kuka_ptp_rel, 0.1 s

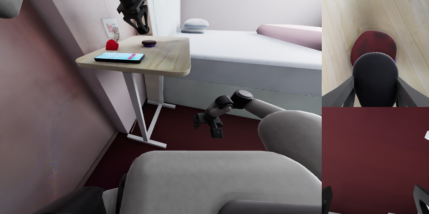R joints -3 74 -7 -142 -24 -51 -92, 343 -188 -342, -2 -2 -100, 1 100 -2, 89. L joints -110 30 -64 -53 63 70 -47, 593 143 71, 47 -32 -83, -57 -82 -1, 41. Torso joints 80. Base. Camera 63 61 114, 70 0 -72, 0 -100 0

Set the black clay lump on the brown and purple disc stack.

R: GRIP(89.8)
L: PTP_REL {A1 0.00, A2 -0.67, A3 0.28, A4 0.97, A5 -1.20, A6 -0.12, A7 -0.95}
L: GRIP(36.6)
